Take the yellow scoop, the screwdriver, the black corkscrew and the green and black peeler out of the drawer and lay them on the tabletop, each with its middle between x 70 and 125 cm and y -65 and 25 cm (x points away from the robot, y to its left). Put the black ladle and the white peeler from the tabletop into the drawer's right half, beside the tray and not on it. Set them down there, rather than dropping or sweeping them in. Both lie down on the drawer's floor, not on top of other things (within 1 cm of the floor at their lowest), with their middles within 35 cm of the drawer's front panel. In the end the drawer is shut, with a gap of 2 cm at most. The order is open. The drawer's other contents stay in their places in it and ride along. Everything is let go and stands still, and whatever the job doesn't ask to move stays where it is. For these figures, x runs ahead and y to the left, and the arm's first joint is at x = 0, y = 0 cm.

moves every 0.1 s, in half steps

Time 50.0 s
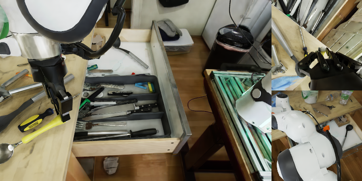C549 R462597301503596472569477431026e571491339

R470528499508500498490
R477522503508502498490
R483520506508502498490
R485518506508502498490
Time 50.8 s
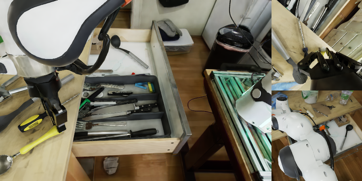C549 R458607299505596472569476432026e564500338

R495506513509504500490
R493502512509504500490
R493498512508504502490
R493496512508504502514
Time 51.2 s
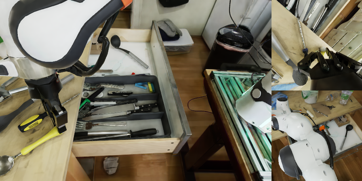C549 R458608299506596472569476432026e563501338

R496498511508502502514
R496498511509502500514
R496498511509502500507
R496496511511502501500
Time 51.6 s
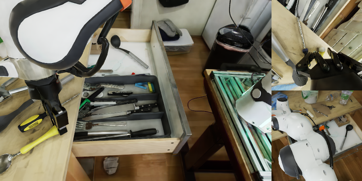C549 R457609299506596472569476432040e563501338

R498494512511502501500
R499494511508504502500
R501494507
R503494506
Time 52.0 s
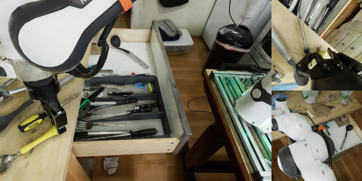C549 R456609299505597475568479430040e563501338

R504492505
R505492503
R506494501
R508498502
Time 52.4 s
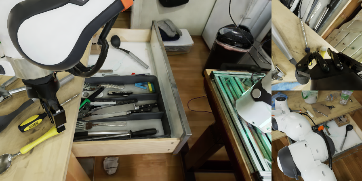C549 R456608300504597476568480430040e563501337

R509502500
R508504502
R504502500
hold
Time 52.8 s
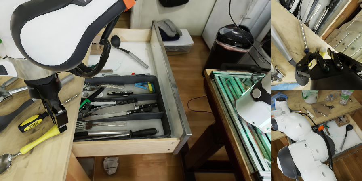C549 R457608300504597476568479430040e564500337

hold
hold
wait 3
R499474502
R498448503
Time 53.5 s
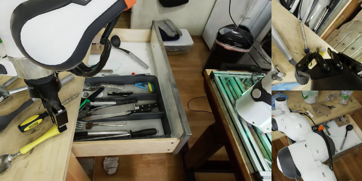C549 R457607300504597476568480430040e564499337

R493410521500502500507
R492382539500504500507
R483404564500510504505
R476438580502516508500
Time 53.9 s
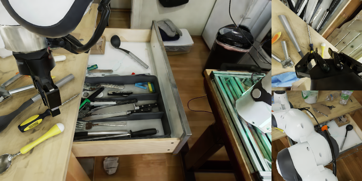C549 R454593307499598478567484427047e568494339

R474474587501520510500
R485498563501516507500
R482508561500516509500
R479508562500516509500
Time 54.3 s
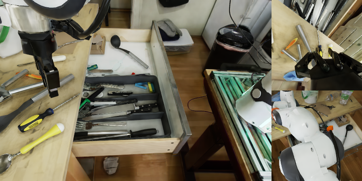C549 R450591318493598480562489422047e570492341

R473504572500518512500
R480500560500516509500
R479500562500516512500
R477500565500516512500
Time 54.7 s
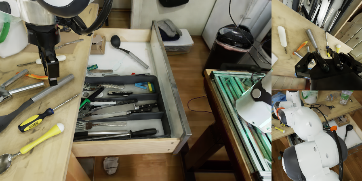C549 R446591330484597484555495417047e570492344

R472500574501518514500
R479502557500516509500
R479502562499516511500
R475502564500516512500
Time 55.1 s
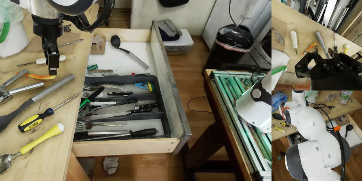C549 R442591342477596487548500412047e571492346

R471504573499518513500
R477506558499516511500
R474510559499516511500
R469512563500518512500
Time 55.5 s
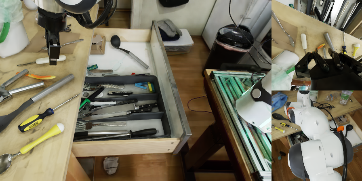C549 R439591353469595492540505409047e571492348

R464516572499518513500
R468518558499514511500
R467526555498510508500
R466528552497508505500
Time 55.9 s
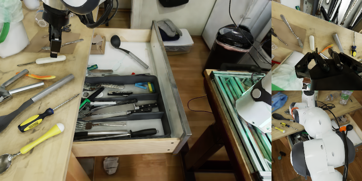C549 R436591363464593496534509406047e571493350

R464528548495506504500
R459526544496504503500
R461526538
R465522522
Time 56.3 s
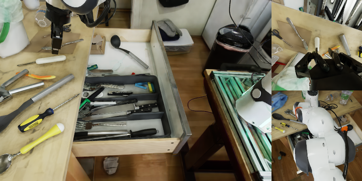C549 R434593371463593498530510405047e569496352

R468522516
R470520513
R472520514495496502500
R473520515496496500500
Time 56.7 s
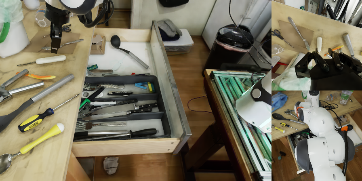C549 R432594374462593498529510405047e567498353

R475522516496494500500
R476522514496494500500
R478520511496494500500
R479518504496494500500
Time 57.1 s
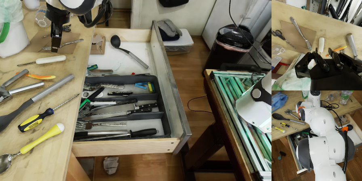C549 R431596377462592499528510405047e566500354

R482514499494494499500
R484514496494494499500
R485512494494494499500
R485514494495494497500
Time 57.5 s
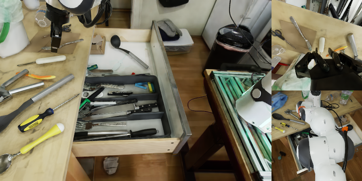C549 R431596377462592498528510405047e566501354

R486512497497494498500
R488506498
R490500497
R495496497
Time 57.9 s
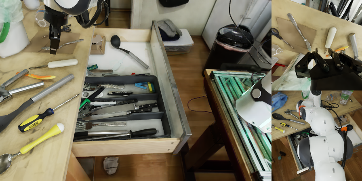C549 R429598376463593496531508405047e564504355

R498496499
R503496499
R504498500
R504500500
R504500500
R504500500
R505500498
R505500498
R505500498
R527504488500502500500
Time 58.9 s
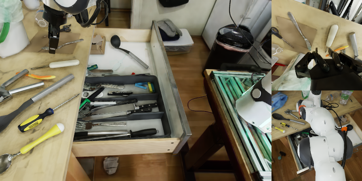C549 R429598376463593495531508405047e564503355

R551508478498504499500
R573514468499508502500
R588514462499510502500
R581510465499510502500
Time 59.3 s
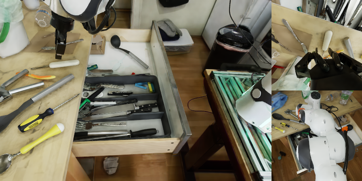C549 R436602372463593495530507405047e567499354

R556522474500510500500
R525534484500508500500
R505536491501508503500
R491536495501508503500
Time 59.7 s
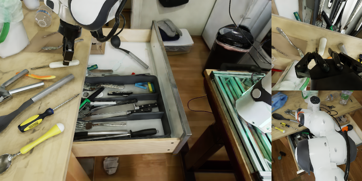C549 R441606370464593495530506405047e569497353

R483534497500508504500
R478532499502508505500
R477522501502506505500
R477512501502506505500
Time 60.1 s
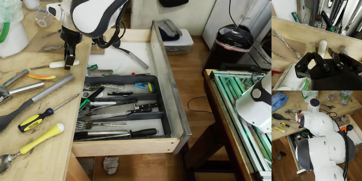C549 R441611369464593495529506405047e567498354

R477506501502506505460
R477502501502506505460
R478504502501506503460
R478504502501506503466
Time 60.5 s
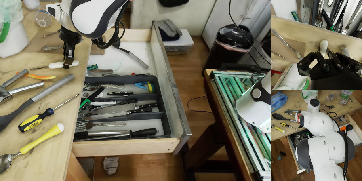C549 R440611369464593495529506404028e567499354

R483506502501506503472
R487506502501504503472
R491488504502504501472
R495468504
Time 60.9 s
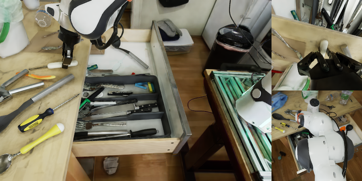C549 R439610369463593495527506404028e567499353

R501442503
R508418502
R517414503
R524416502
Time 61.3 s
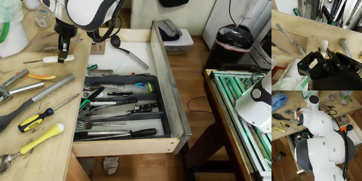C549 R437602370461592496527507404028e568497353

R524440502
R525464500
R525482500
R525492500
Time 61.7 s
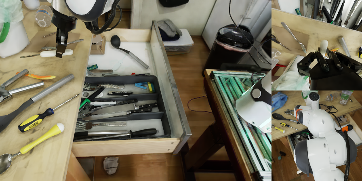C549 R437598370461592496527507404028e570495352

R525492500
R523490499
R521488500
R516488500
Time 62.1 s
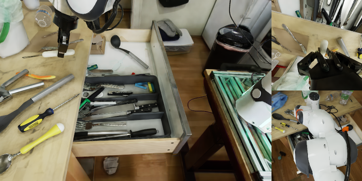C549 R439597370462593496527507404028e571494352

R510492499
R505496498
hold
R499504502
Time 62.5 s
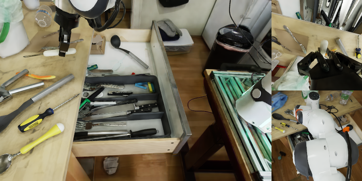C549 R441596369463593496526506404028e572492351

R496504503
R496502503
R495502502
R495502502
R495502502
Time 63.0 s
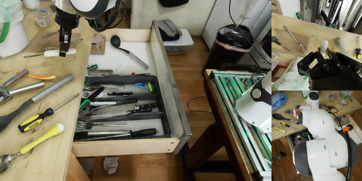C549 R441596370463593496527507404028e572492351

R495502502
R495502502
R521496503
R545492505
R574488512
R597482520
R609476522
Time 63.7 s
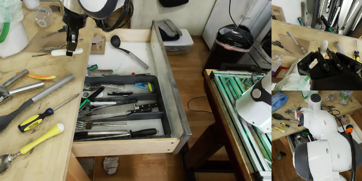C549 R448596372464593498525507403028e576488352

R589478513
R586480518498502503490
R583484528497506505490
R586488539497510505490
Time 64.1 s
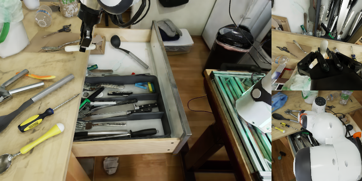C549 R459595377464593499521507403028e583482352

R571490533497508505490
R565492543498508503490
R561494550500510504490
R562496565500514504490
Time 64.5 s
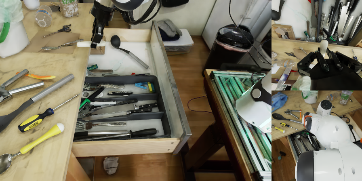C549 R467595384464593501516507401028e588479352

R550496553500510504490
R551498556500512504490
R552498559500512504490
R556498568500514504490
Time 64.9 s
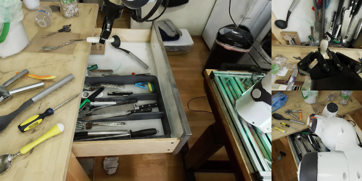C549 R475596395464593505506507400028e591477354

R546496553500512504490
R547496556500512504490
R547496559500512504490
R553498569500514504490
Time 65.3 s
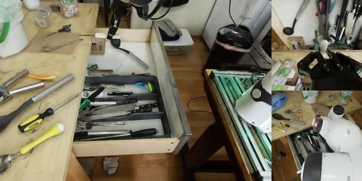C549 R482597405465593508498507400028e593477355

R545496555500512504490
R546500558500512504490
R545504559500514504490
R549510569500516504490
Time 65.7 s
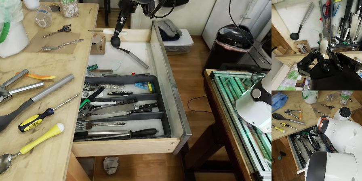C549 R489598415466593511489507401028e594476357

R539508554500512504490
R531524554500512504490
R526538556500514504490
R524554564500516504490
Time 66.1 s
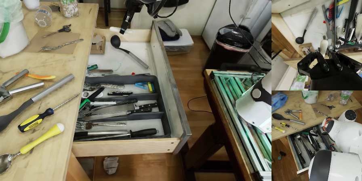C549 R495601423466593513480507402028e594477359

R516548553501512503490
R506562547501506503490
R493572542
R485584542
